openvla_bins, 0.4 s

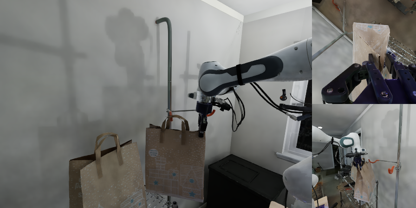R 225 148 765, -4 96 26, -18 25 -95, 28. Camera 605, 1 -98 -17

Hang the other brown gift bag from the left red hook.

128 123 160 124 126 128 0
